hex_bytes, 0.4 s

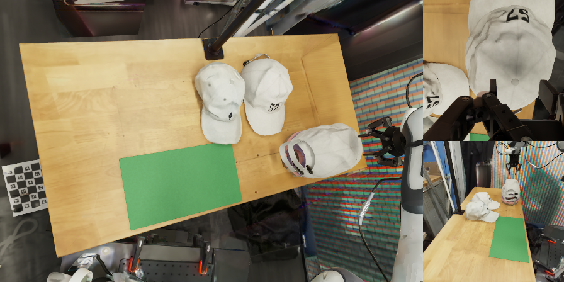R 748 611 99, 3 100 1, 27 0 -96, 50. Camera 886, 37 92 13, 93 -38 0

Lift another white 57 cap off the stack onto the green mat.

7F07ED93C8027FB83067C
